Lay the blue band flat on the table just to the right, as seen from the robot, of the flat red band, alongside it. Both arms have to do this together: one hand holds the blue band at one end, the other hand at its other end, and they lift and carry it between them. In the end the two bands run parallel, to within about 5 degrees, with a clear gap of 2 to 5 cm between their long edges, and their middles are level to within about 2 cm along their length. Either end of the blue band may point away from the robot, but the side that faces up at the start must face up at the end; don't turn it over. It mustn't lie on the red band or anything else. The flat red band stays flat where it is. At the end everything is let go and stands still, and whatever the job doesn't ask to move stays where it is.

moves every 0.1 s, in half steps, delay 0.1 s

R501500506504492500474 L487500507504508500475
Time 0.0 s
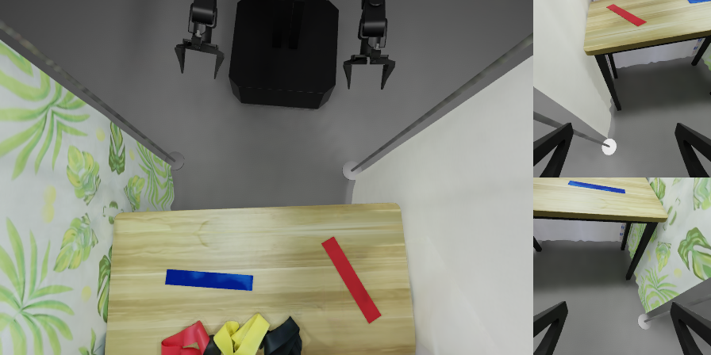C579 R447715378482554418402486513099e452692496 L580716366499553415401512509099e598693483

R506500516510484499474 L475500516510516497475
R494498525514476501487 L462496526514524495486
R495494529516470502500 L457492530516528494500
R495500533518470504500 L453496535515530492500
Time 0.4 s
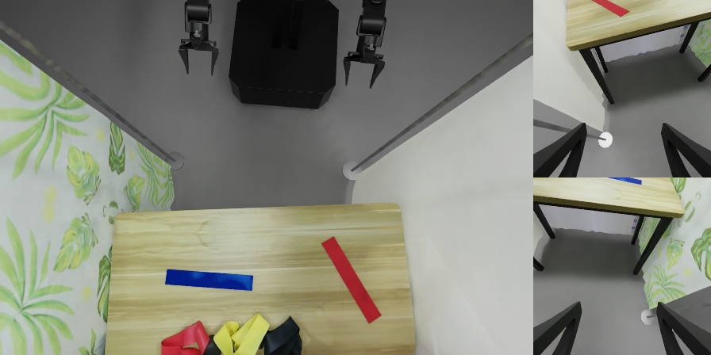C579 R447716381494561421401486497073e446690496 L574717369489561421403511522072e601692482

R501504534518470502500 L451500537515532491500
R503508534518470504500 L449502537517532490500
R499506534519468506500 L451500535517530490500
R501508532519468506500 L451500531515532491500
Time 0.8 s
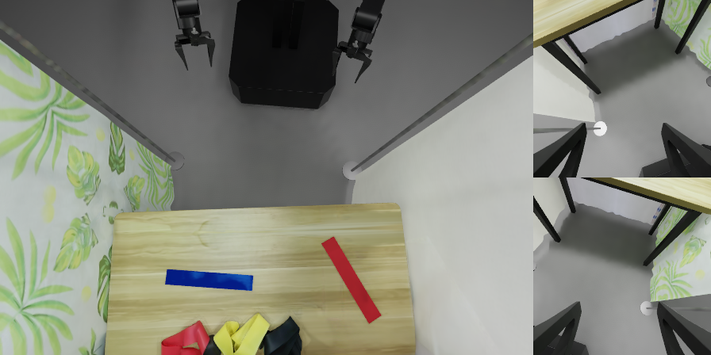C579 R447717387509572431405486473073e434685498 L563719378476572435411511545072e604691481

R497510528519470508500 L450494525511532489500
R500506522517470506500 L452498525511530487500
R498508520517470508500 L449502529513530489500
R494514523517470510500 L449506529515532487500
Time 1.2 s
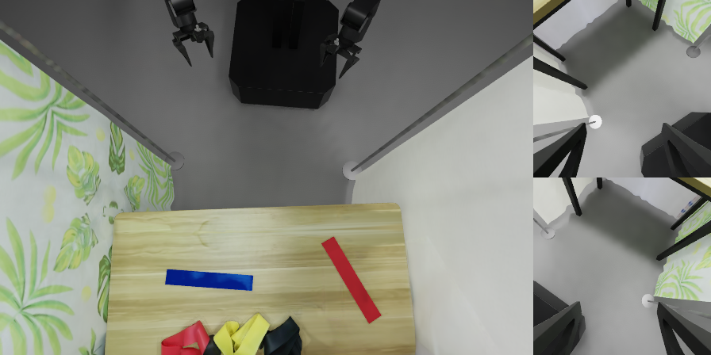C579 R448719394520581445415487449073e425679497 L552721385469581451425510565072e606690476

R496516524517470510500 L451510529513532487500
R496518524517472510500 L450516527513530485500
R498516522517470510500 L451524533516528482500
R498520524517470512500 L445524533515530485500
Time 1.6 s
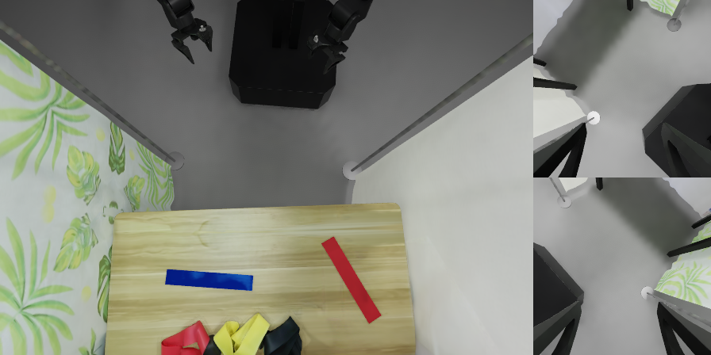C579 R447723400525589461430489430073e418674493 L542723391468589466442510581072e604689470

R496522522515472515500 L439522532513532487500
R495526527515470515500 L437526536515530485500
R497528526515470515500 L439528534512530483500
R490528523514472519500 L437528536512532483500
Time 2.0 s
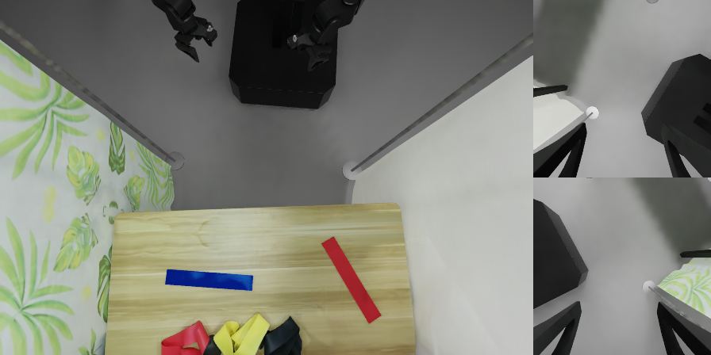C579 R448727406524595478449493414073e414669488 L532728398474595481462508592072e600688462

R494530523514470519500 L439530536512530481500
R496532524512470519500 L439534534510530481500e457488452
R496532522510472517500 L441534534508528481500e457486452
R500520516507484509500 L468524521505518485500
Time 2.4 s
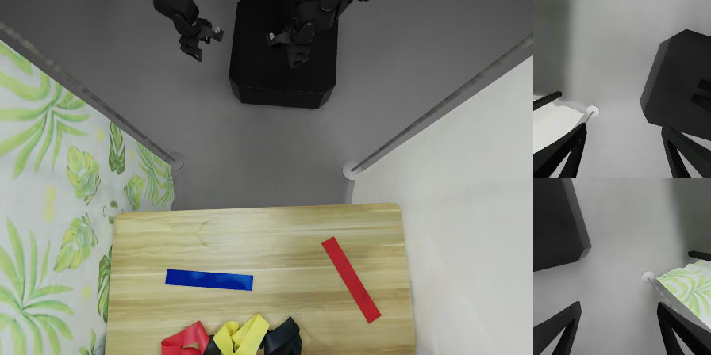C579 R447734412514599491470495405073e413667483 L521734405483598493484504599072e592687455

R497516510505488510500 L472520519505516487500
R499518508505484512500 L472522519505516485500
R501518510505484510500 L466520517503516488500
R505514506503488508500 L469516515501514492500
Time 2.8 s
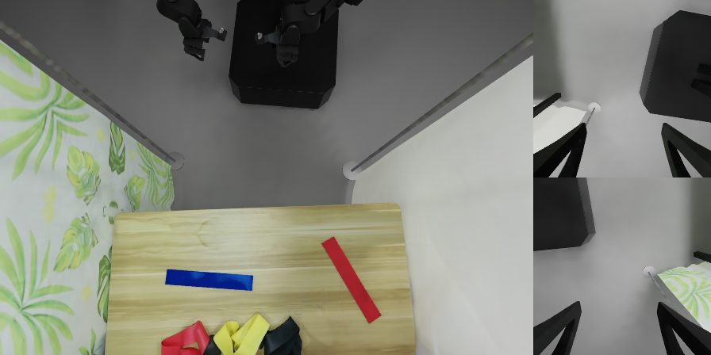C579 R445737415508600496480498402073e414667481 L516738409491600498494502600072e587685451

R504508502500492504500 L487512509501508494500e490488477
R506508501500494504500 L490510505501506494500e494486475
R504506500500494504500 L492508501499508492500
R504508502500492504500 L494512503499506492500
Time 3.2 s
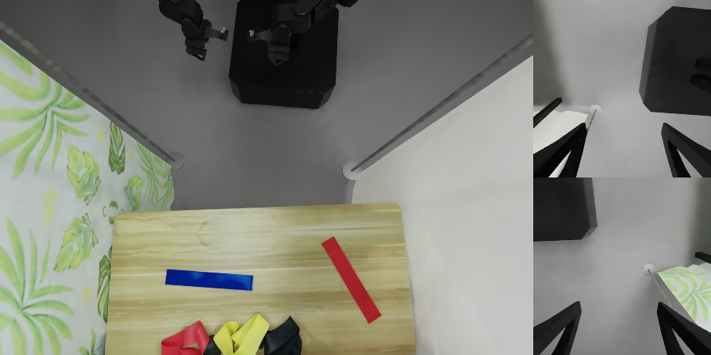C579 R445740418503600499486499401073e414666480 L511740412494600500502500600072e582684447

R502508500500492504500 L491512507499506494500
R506506499500494504500 L483508510501508494500
R504506500500494504500 L482504506499508494500e484486477
R506504497e497492486 L488502501e494486476
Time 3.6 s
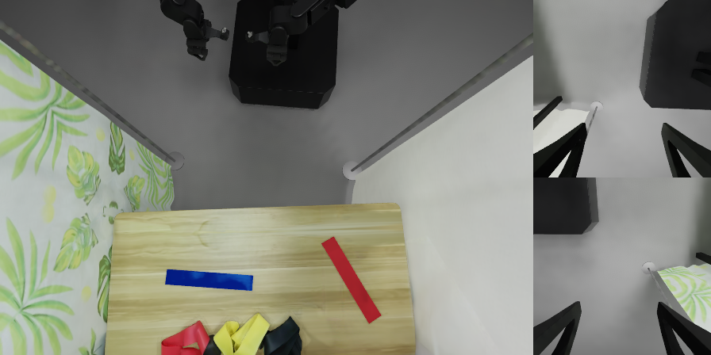C579 R444742419500600500490500400073e414666479 L510742413498600500506500600072e581683445

R508500495e497492486
R508498495 L504502498
R500498496 L502504500
R501496494
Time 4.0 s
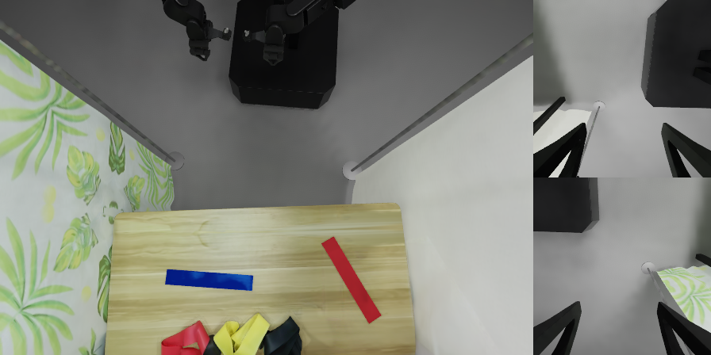C579 R446743419500600500492500400073e414666478 L508742413499600499508501600072e579681443

R499496494
R502498496
hold
hold
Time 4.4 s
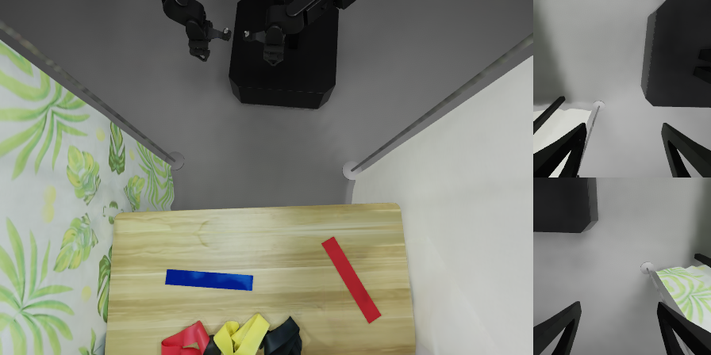C579 R446742418500600500492500400073e414666477 L508742413500600499508501600072e579681443

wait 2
B505500500
B510500500
B515500500
B519500500
B520499500
B521499500
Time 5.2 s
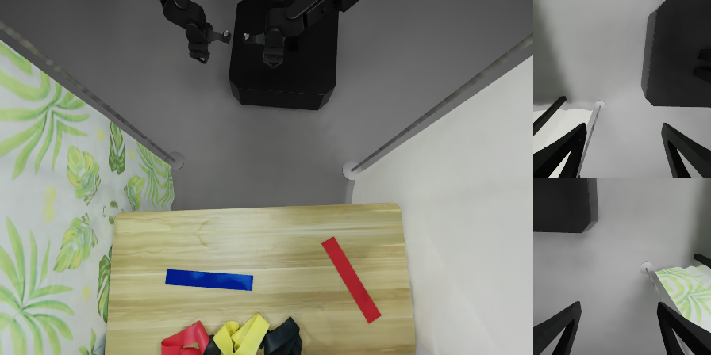C579 R445742415500600500492500400073e413666475 L508742410500600499508501600072e579681440

B520499501
B520499500
B520499500
B520499500
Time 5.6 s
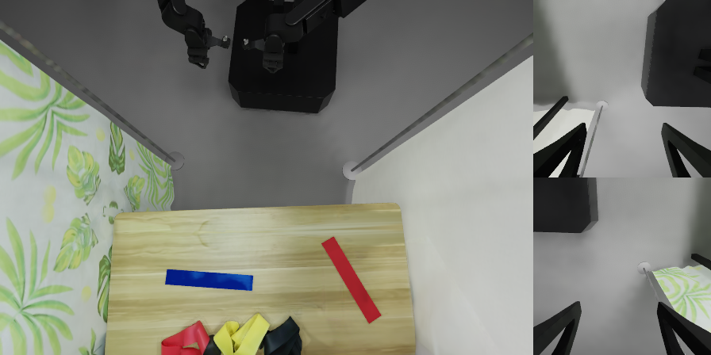C579 R445742411500600500492500400073e413666470 L507742405500600499508501600072e578681435

B520499500
B520499500
B520499500
B521499500
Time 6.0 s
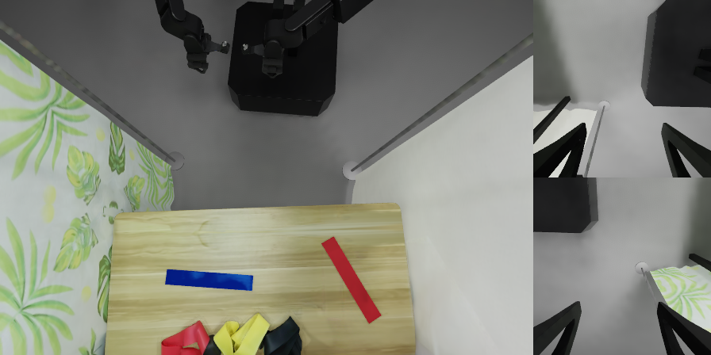C579 R444742406500600500492500400073e412666465 L507742401500600499508501600072e578681430

B521499500
B521498500
B520498500
B520498500
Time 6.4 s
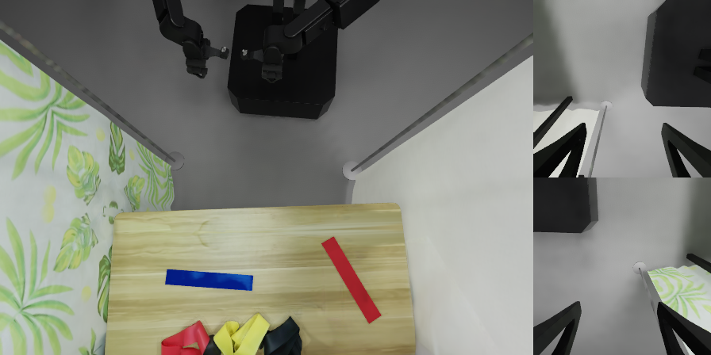C579 R444742401500600500492500400073e412666460 L506742396500600499508501600072e577681425

B520499500
B520499500
B520499500
B520499500
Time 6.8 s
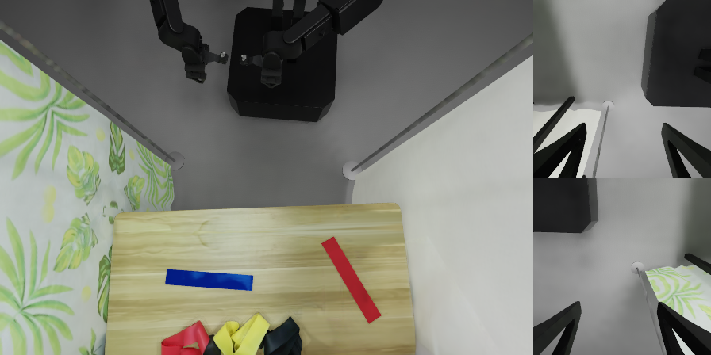C579 R443742396500600500492500400073e411666455 L506742391500600499508501600072e577681420

B520499500
B520499500
B520499500
B520498500
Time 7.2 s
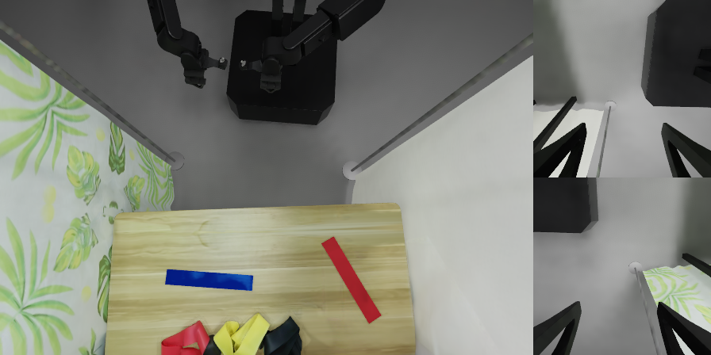C579 R443742391500600500492500400073e411666451 L505742386500600499508501600072e576681416

B521498500
B521498500
B521499500
B520499500
